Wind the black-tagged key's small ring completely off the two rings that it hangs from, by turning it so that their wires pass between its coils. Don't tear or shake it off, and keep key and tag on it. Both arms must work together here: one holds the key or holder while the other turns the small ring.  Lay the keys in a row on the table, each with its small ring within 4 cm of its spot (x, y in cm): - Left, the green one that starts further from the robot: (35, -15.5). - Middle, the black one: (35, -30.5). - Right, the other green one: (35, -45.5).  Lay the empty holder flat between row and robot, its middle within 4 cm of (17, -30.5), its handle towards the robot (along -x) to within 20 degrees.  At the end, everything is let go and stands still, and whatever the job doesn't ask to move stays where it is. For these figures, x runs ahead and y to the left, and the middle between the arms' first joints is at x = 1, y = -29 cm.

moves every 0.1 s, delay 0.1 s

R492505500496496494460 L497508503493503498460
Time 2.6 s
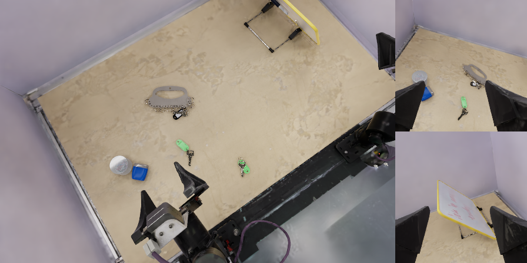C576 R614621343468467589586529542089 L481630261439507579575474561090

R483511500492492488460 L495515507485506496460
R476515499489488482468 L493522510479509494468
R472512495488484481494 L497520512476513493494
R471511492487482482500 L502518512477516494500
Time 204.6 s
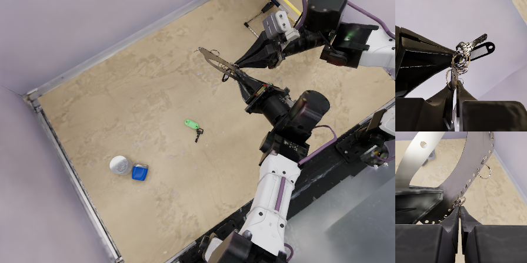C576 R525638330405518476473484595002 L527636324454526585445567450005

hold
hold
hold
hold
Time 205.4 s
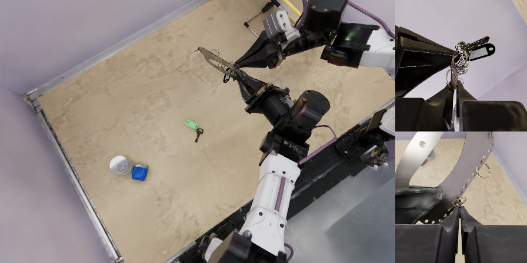C576 R525638330404519477474484595002 L527636324454526585445567450005

R498500499506508492498 L495508493514485501496
R497499499507508491498 L496509491516483500496
R497499498506507492498 L497506491514485500496
R498499498504504495498 L498505491510490500496
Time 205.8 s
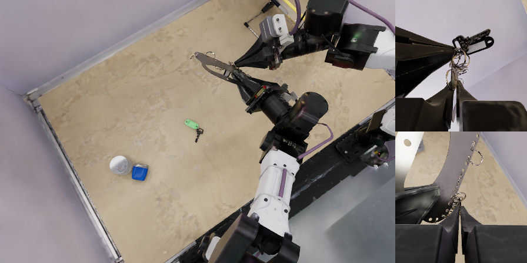C576 R525639331404526487482480596002 L525636324445516582450573453005

R499500498502501497498 L498501492507494500496
R499499497 L499501493504496500496
R498498496 L500504494502497501496
R498498496 L500505494
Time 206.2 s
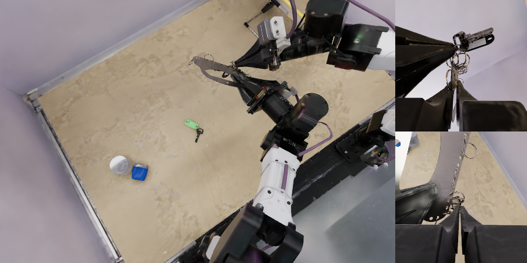C576 R525639331405530492485478596002 L525636323440510579455577456005

R498499497 L501506495
R498500498 L501506497
R498500500 L501505499
R498499501 L501504501
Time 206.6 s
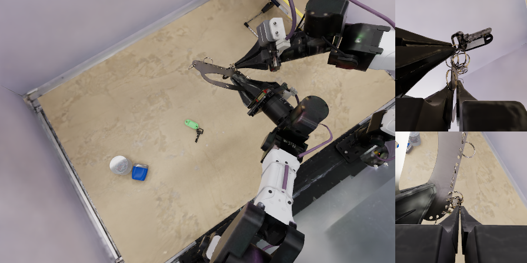C576 R526639330405531491484478596002 L524637321438508578456578456005

R498499501 L501502501
R498500501 L501501501
R498502501
R498502501
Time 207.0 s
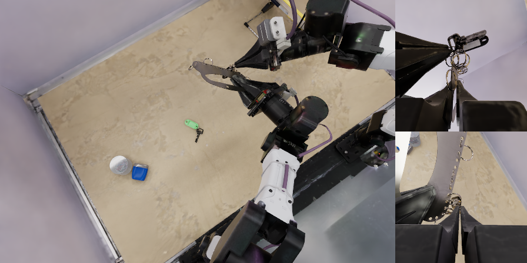C576 R525638330405531491484477596002 L525637321437509578455578455005

R498502501
R498502500
hold
hold
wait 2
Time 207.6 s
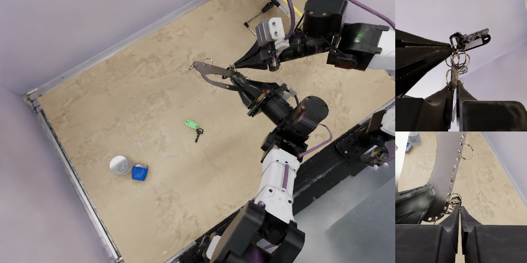C576 R525639330405531491483478596002 L525637321437509578455578455005

hold
hold
hold
hold
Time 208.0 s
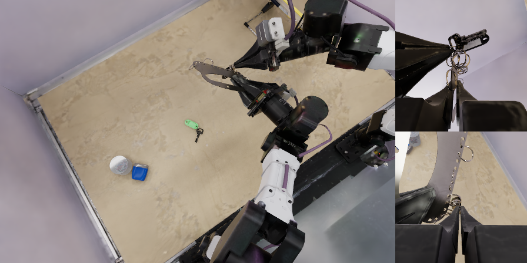C576 R525638330405531491483477596002 L525638321438509578455577455005

hold
hold
hold
hold
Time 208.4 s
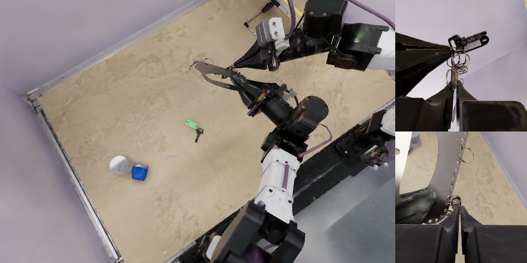C576 R525638330405530491483477596002 L525638321438509578455577455005

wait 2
R501502501500501493498 L500500500499501499496
R501504502501501486498 L500502501497502499496
R502506502502501480498 L500503501496504499496
R504507503503502477498 L499502501496504498496
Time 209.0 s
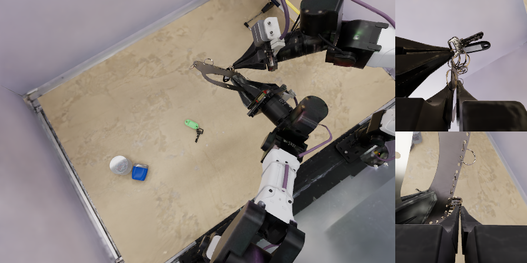C576 R524639329408537490481480596002 L525639321438510578454575453005

R507508506504503476498 L499501502496505497496
R508509507504504476498 L498503502495506496496
R509510508505504475498 L498504503494506496496
R510511508505504475498 L499504504494507496496
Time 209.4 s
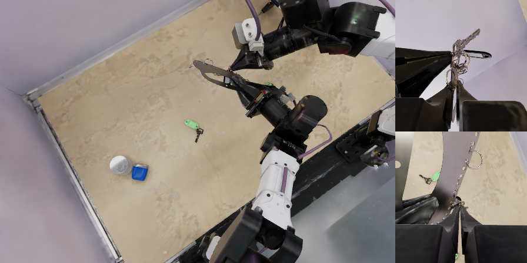C576 R523640329418556490477483596002 L524640322441515579453574451005

R511510508505503475498 L499504504494507496496
R512510509505503475498 L499504504494507496496
R513507508504503481498 L500502503496505496496
R513505507503502488498 L500500502497504496496
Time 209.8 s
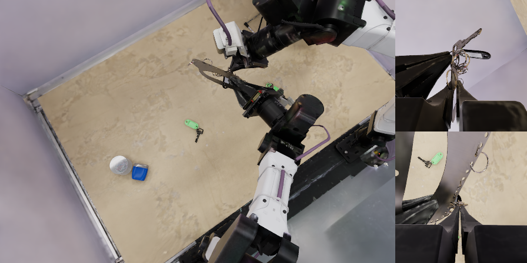C576 R522643329433573492475486596002 L524642322446521581452571449005

R513502506503502494498 L501498502499502497496
R510498505502501497498 L500495501501501497496
R507497504 L499492501502500497496
R506496503 L499492500502500497496
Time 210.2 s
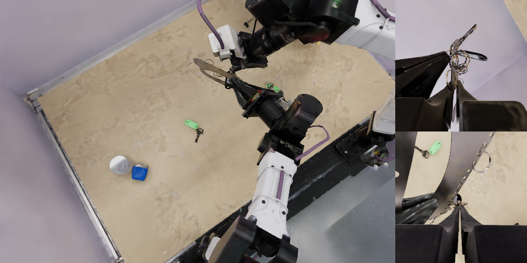C576 R524644330438578495475486596002 L525643323449525582450570448005

R505496503 L498492500502499497496
R504497502 L498493500502499498496
R504498501 L498494500
R503500500 L499496500
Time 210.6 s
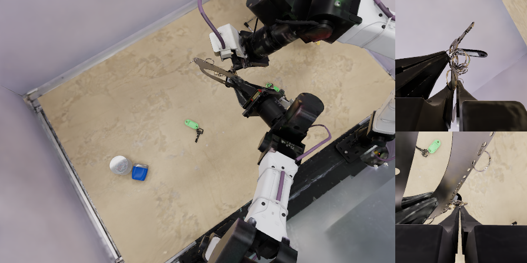C576 R525643331438578496474485596002 L525643323449526582452571448005

R503500500 L499496500
R503500500 L499496500
R503500500 L499497500
R503500500 L500497500
